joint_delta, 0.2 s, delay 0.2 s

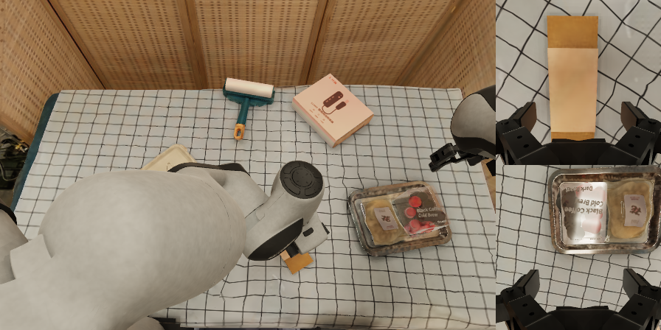R joints 15 -9 -40 -140 -8 132 104, 428 -446 213, 0 -1 -100, -22 98 -1, 85. L joints -41 7 -7 -149 -1 156 54, 288 -76 74, -3 -1 -100, -56 83 1, 85. Camera 117 2 839, 41 2 -91, 5 -100 0

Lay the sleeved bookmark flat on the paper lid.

R500500500500500500500501 L492514506508531509475499
